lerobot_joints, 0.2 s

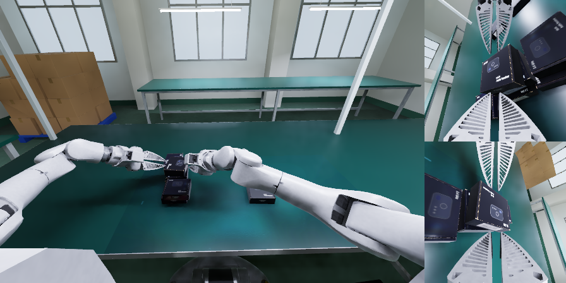R joints -46 -23 -61 -99 -24 -41 30, 411 122 104, 67 48 -57, 68 -8 73, 17. L joints 50 48 27 -54 12 -43 -49, 421 265 106, 54 -62 -58, -69 7 -72, 14. Base. Camera -239 24 599, 87 0 -50, -1 -100 -1
{"right_j1.pos": -46.1, "right_j2.pos": -22.5, "right_j3.pos": -61.0, "right_j4.pos": -99.0, "right_j5.pos": -23.9, "right_j6.pos": -40.8, "right_j7.pos": 29.8, "right_grip.pos": 14, "left_j1.pos": 50.2, "left_j2.pos": 48.4, "left_j3.pos": 26.6, "left_j4.pos": -54.4, "left_j5.pos": 12.1, "left_j6.pos": -42.7, "left_j7.pos": -49.0, "left_grip.pos": 11, "forward.pos": 0.0, "left.pos": 0.0, "turn_left.pos": 0.0}

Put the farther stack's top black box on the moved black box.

{"right_j1.pos": -46.1, "right_j2.pos": -20.9, "right_j3.pos": -61.5, "right_j4.pos": -97.3, "right_j5.pos": -23.9, "right_j6.pos": -40.7, "right_j7.pos": 29.3, "right_grip.pos": 15, "left_j1.pos": 51.4, "left_j2.pos": 48.2, "left_j3.pos": 26.6, "left_j4.pos": -56.5, "left_j5.pos": 12.5, "left_j6.pos": -40.9, "left_j7.pos": -48.4, "left_grip.pos": 12, "forward.pos": -0.2, "left.pos": 0.1, "turn_left.pos": 0.0}
